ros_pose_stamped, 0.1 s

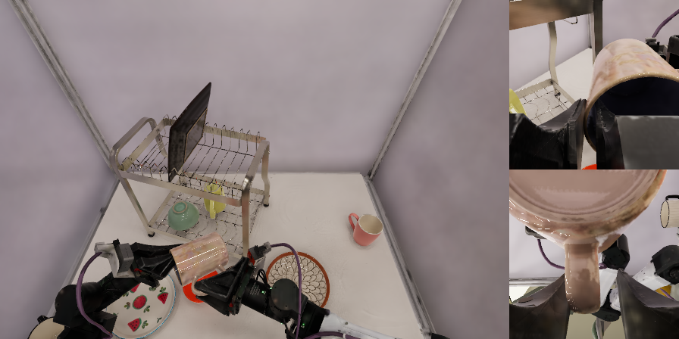R 148 63 285, 38 92 5, -9 9 -99, 40. L 232 131 302, 54 -80 26, -83 -56 -2, 7. Camera -51 -56 877, 69 1 -72, 1 -100 0
right_pose: {position: {x: 0.1484, y: 0.0635, z: 0.2851}, orientation: {x: -0.666, y: 0.174, z: -0.099, w: 0.719}}
right_gripper: {position: 0.0397}
left_pose: {position: {x: 0.2323, y: 0.1307, z: 0.3024}, orientation: {x: 0.534, y: -0.292, z: 0.705, w: 0.364}}
left_gripper: {position: 0.0070}

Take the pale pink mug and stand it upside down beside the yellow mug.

right_pose: {position: {x: 0.1533, y: 0.0718, z: 0.2943}, orientation: {x: -0.653, y: 0.179, z: -0.111, w: 0.728}}
right_gripper: {position: 0.0389}
left_gripper: {position: 0.0000}
